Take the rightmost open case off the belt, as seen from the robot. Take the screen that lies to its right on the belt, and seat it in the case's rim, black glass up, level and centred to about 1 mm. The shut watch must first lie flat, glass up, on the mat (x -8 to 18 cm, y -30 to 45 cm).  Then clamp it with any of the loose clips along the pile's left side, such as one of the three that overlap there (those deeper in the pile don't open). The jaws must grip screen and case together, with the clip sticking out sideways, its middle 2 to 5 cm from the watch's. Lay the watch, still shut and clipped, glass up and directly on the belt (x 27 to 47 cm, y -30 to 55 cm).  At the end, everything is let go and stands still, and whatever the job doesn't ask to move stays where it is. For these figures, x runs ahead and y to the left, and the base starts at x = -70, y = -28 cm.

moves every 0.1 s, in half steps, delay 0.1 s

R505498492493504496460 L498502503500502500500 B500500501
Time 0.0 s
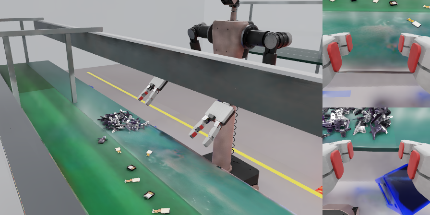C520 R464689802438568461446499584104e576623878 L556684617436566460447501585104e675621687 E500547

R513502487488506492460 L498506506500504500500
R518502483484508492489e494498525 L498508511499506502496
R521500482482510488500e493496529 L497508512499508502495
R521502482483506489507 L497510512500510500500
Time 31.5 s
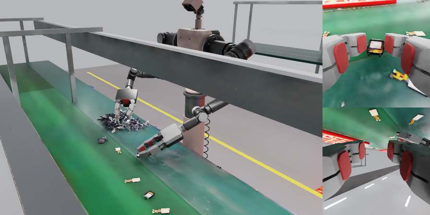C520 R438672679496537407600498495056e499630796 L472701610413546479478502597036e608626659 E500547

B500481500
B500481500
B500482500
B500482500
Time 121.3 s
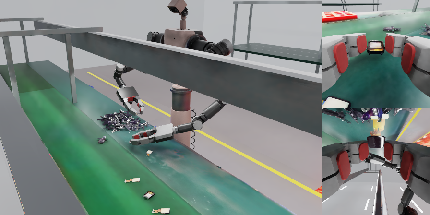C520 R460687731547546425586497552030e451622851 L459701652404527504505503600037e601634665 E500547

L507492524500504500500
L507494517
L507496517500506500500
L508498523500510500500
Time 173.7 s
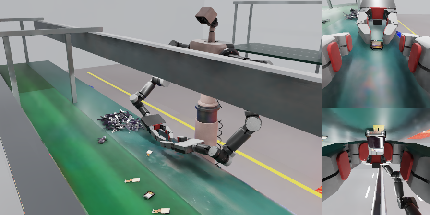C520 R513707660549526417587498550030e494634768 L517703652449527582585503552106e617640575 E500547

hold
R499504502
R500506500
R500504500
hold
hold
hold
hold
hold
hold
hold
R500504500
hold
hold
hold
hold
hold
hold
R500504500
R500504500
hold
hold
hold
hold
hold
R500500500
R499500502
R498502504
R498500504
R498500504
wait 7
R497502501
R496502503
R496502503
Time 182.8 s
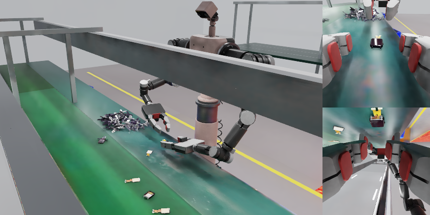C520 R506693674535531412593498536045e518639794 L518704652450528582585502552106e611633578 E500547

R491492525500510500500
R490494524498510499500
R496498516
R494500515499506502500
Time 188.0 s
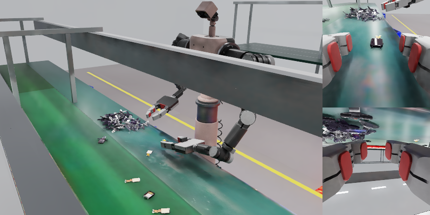C520 R481695734437528428575499434045e581620795 L518704652449528582585502552106e611633578 E500547

R498504508501508498500
R497504510503508499500
R497502510503506499500
R496504507501504498500e505494507
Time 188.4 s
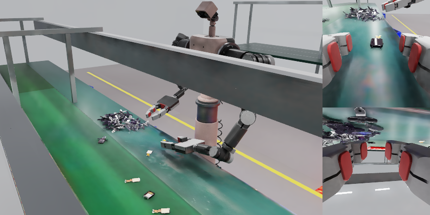C520 R481696736433530432572500430045e583618795 L518704652449528582585502552106e611633578 E500547

R496504507501504498500e504494509
R499502506501504498500
R499502506500504500500
R499502506500504500500
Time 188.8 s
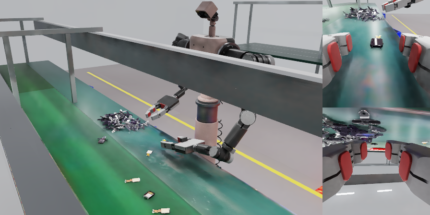C520 R480696738432531434569500428045e584617795 L518704652449528582585502552106e611633578 E500547

R497502505
R498502504501504498500e505494512
R498502504e507492513
R501502503
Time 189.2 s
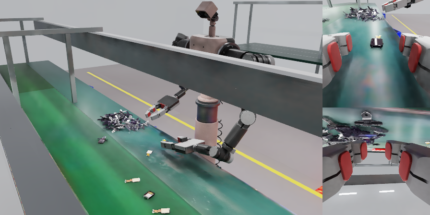C520 R480697739430532436567499426045e585616795 L518704652449528582585502552106e611633578 E500547

R498502504502502501500
R498502504502504501500
R500502504
R500502504501504498500e503494511
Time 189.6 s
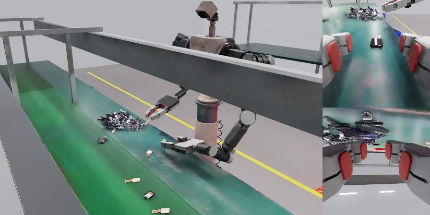C520 R479697739429532437567500425045e586616795 L518704652449528582585502552106e611633578 E500547

R497502505e505494512
R501502503
R500502504500502500500
hold
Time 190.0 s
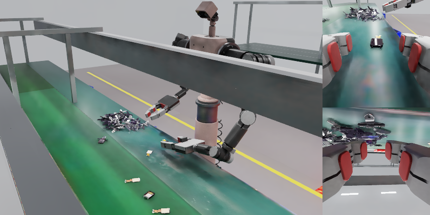C520 R479697740428533439565500424045e586615796 L518704652449528582585502552106e611633578 E500547

hold
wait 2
R496506500
R491512500
R488512501498498499500
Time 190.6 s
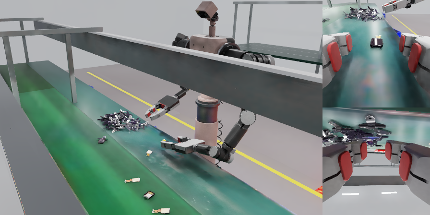C520 R478698740428533439564500424046e585616796 L518704652449528582585502552106e611633578 E500547

R490512502
R491512500
R491510500500498500500e488508519
R493508501e489508521
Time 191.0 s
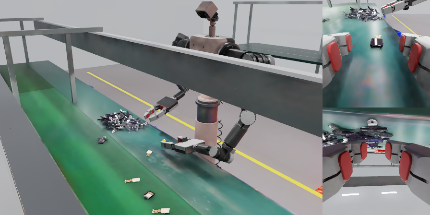C520 R476701741429533438565499424046e583618798 L518704652449528582585502552106e611633578 E500547

R496508500498498499500
R496508500
R496508498
R498508499
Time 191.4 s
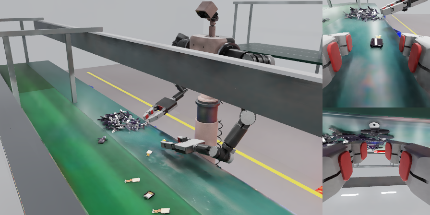C520 R475703740429533437566498425046e581620800 L518704652449528582585502552106e611633578 E500547

R497506501
R497506501
R498506499500498500500
R498504499
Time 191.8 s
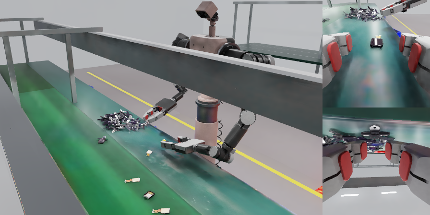C520 R474704740430533437566498425046e580621800 L518704652449528582585502552106e611633578 E500547

R497504501
R497506501
R498506499
R498504499
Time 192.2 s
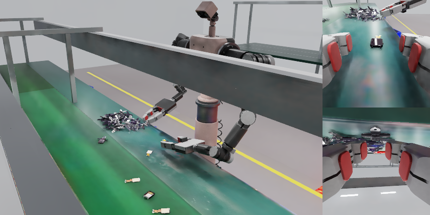C520 R474705740430533437567498425046e579622800 L518704652449528582585502552106e611633578 E500547

R498504499
R500504500
R500504500
R500506500
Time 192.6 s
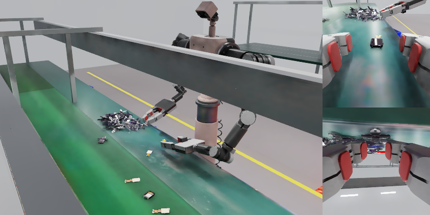C520 R474705740430533437567498425046e578622800 L518704652449528582585502552106e611633578 E500547

R498506499
R498504499
hold
hold
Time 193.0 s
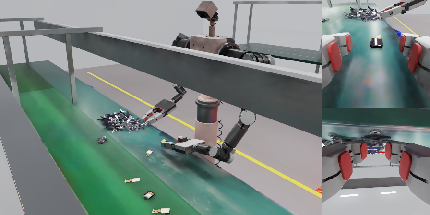C520 R474706740430533437567498425046e577623800 L518704652449528582585502552106e611633578 E500547

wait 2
R499502502
R500504500
R500506500
R500506500
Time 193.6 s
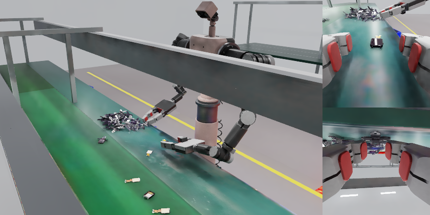C520 R474707740430533437567498425046e577623800 L518704652449528582585502552106e611633578 E500547

R500504500
R500504500
R500506500
R500506500
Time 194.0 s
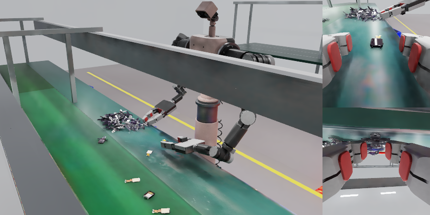C520 R474708740430533437567498425046e576624800 L518704652449528582585502552106e611633578 E500547

R499506502
R499504502
R500504500
R500506500
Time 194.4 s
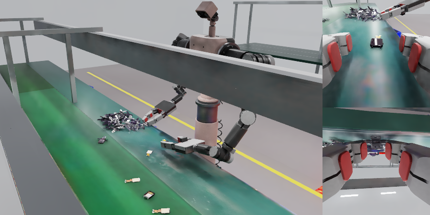C520 R474709740430533437567498426046e576624800 L518704652449528582585502552106e611633578 E500547

R501506503
R502506501
R500504500
R500500500
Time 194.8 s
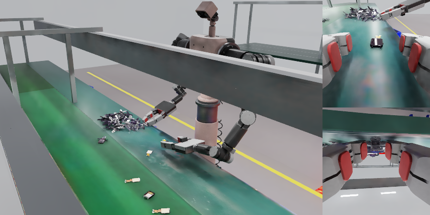C520 R474709740430532436567498425045e575625800 L518704652449528582585502552106e611633578 E500547

R500500500
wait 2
R498500499500500500471
R496500498500500500471
R496502498
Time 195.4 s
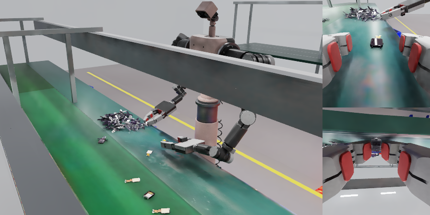C520 R474709740430533437567498425010e575625800 L518704652449528582585502552106e611633578 E500547

R497500496500500500509
R496500495
R496500495
hold
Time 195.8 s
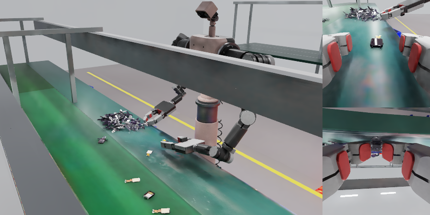C520 R473709739430533437567498426017e575625799 L518704652449528582585502552106e611633578 E500547

hold
hold
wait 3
R500488500
R500476500
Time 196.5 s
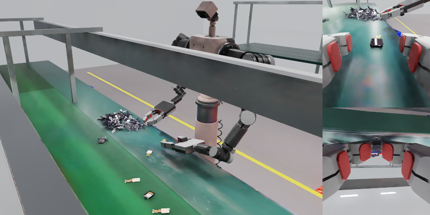C520 R472708739430532436567498426016e576624800 L518704652449528582585502552106e611633578 E500547

R502474501
R502472501
R501484498
hold
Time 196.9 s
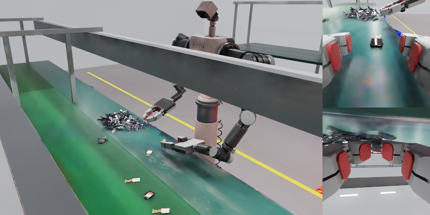C520 R472703739430532436567499426016e579621801 L518704652449528582585502552106e611633578 E500547

hold
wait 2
R499494497
R498486495500496500500
R506478480496486503500
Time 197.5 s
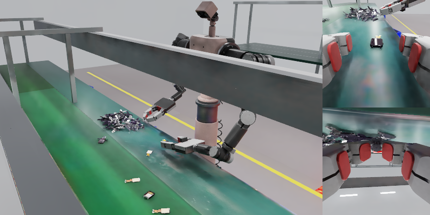C520 R472701738431532436567498426016e578621803 L518704652449528582585502552106e611633578 E500547

R513476471493478505500
R511484474493478505500
R511490479495480504500
R511492479495482504500
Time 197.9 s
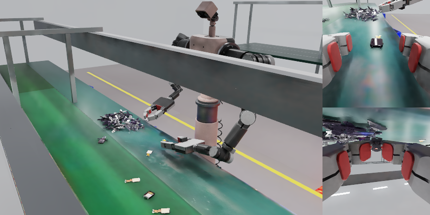C520 R475697732441527424578498438016e573623808 L518704652449528582585502552106e611633578 E500547

R509492482495484504500
R509494482496484503500
R511494479497482501500
R511494479498482504500
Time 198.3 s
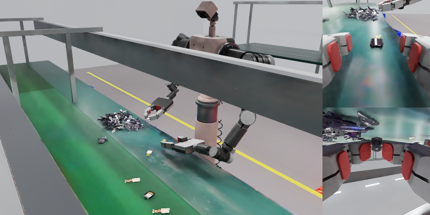C520 R477695728451523416586497449016e566626813 L518704652449528582585502552106e611633578 E500547

R511494479498484504500
R509496478499484502500
R510498476500484500500
R512498477502484501500
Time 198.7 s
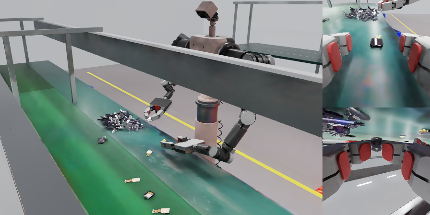C520 R480695723461522411591498460016e559628816 L518704652449528582585502552106e611633578 E500547

R512500477502482501500
R507500483500488500500
R507498483502488501500
R512500477503484499500
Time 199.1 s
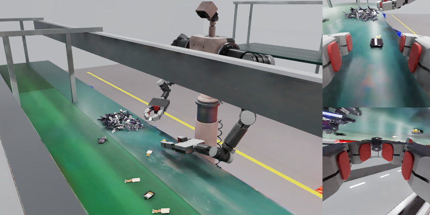C520 R483694718471523407595498470016e553629819 L518704652449528582585502552106e611633578 E500547

R511500474502484501500
R510498476502484501500
R508498481500488500500
R508500481502488501500
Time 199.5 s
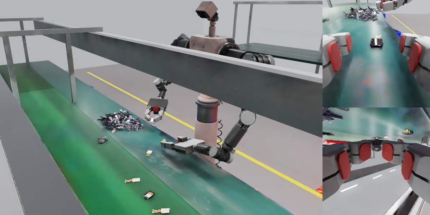C520 R484694713481523405598499481016e546630821 L518704652449528582585502552106e611633578 E500547

R509500478503484499500
R512498477502484501500
R510500476502484501500
R508500481500488500500
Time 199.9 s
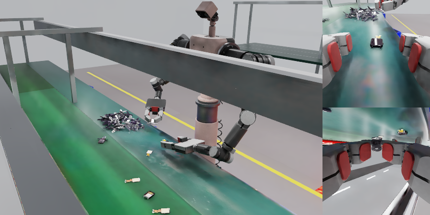C520 R487694708493525403600499492016e539631821 L518704652449528582585502552106e611633578 E500547

R506498480502488501500
R510500476503484499500
R511500474502482501500
R510500476502484501500
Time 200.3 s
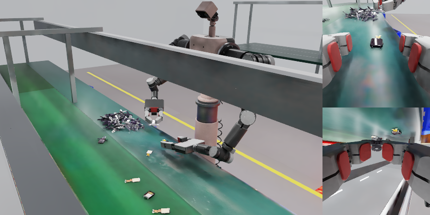C520 R489694703504526404600499504016e531632821 L518704652449528582585502552106e611633578 E500547

R508498481502488501500
R508500481502488501500
R509500478500486500500
R510498476500484500500
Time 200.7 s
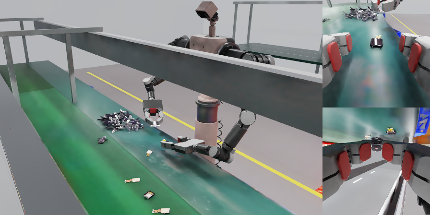C520 R491693698513527405599499514016e522632818 L518704652450528582585502552106e611633578 E500547

R511500474503484499500
R506500480502488501500
R506502480502488501500
R509506478502488501500
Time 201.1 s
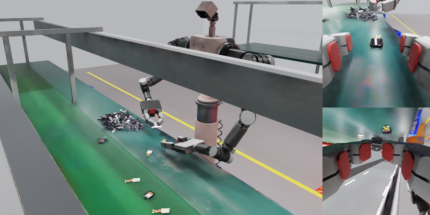C520 R494694694524529407597498524016e514633813 L518704652450528582585502552106e611633578 E500547

R510506476502488501500
R511506474502488501500
R507504479500490500500
R506508480500492500500
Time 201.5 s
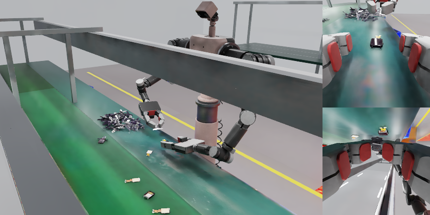C520 R496695689531530410595498532016e507633808 L518704652450528582585502552106e611633578 E500547

R508512480502492501500
R509512478502492501500
R508512477500492500500
R509512478500492500500
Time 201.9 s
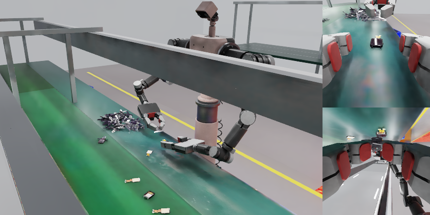C520 R498698685537531412592498538016e503633801 L518704652450528582585502552106e611633578 E500547

R505506487
R505506487500496500500
R508512484502494501500
R507510483502494501500
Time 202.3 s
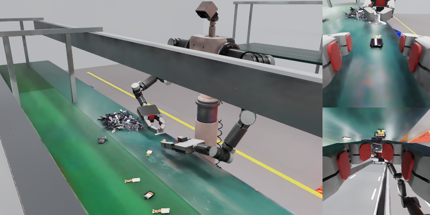C520 R499700681540532414591498542016e499632794 L518704652449528582585502552106e611633579 E500547

R506508485500494500500
R505508487500494500500
R505508487
R504506488500496500500
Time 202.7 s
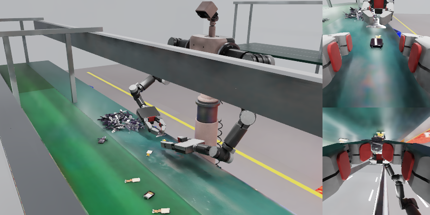C520 R501702678543532416589498545016e495630788 L518704652449528582585502552106e611633579 E500547

R504504493
R499504493
R501508494
R501508494
